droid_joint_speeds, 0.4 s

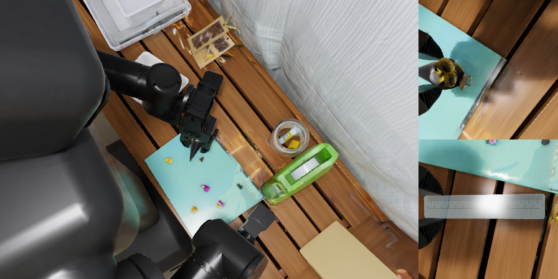R joints 19 -18 13 -114 7 87 20, 176 -268 32, 0 0 -100, 32 -95 0, 30. L joints -6 16 -46 -89 113 6 81, 234 18 51, -16 -14 -98, 65 -76 0, 33. Camera 149 -207 1104, 12 20 -97, 87 -49 0

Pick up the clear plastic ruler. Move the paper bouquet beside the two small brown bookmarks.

[-0.01, 0.62, 0.00, 0.11, 0.97, 0.08, 0.42, 1.00, -0.14, 0.12, 0.17, 0.11, 0.29, -0.38, -0.13, 0.76]
